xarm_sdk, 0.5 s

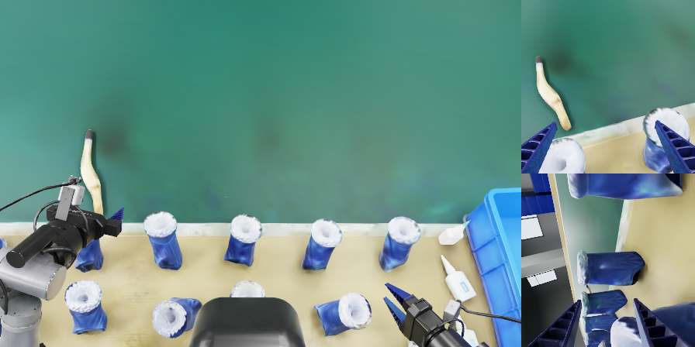R 247 -368 174, 81 39 -44, -43 -10 -89, 53. L 438 329 285, 77 -20 -60, -25 -97 0, 103. Camera 17 -31 1277, 45 -2 -89, -1 -100 2
right.set_servo_cartesian([247.2, -368.5, 174.2, -116.1, 5.0, -66.5])
right.set_gripper_position(439)
left.set_servo_cartesian([438.3, 329.5, 284.8, 179.9, -53.1, -14.2])
left.set_gripper_position(850)

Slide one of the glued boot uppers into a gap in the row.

right.set_servo_cartesian([191.8, -364.9, 136.7, -133.6, 33.4, -86.0])
right.set_gripper_position(430)
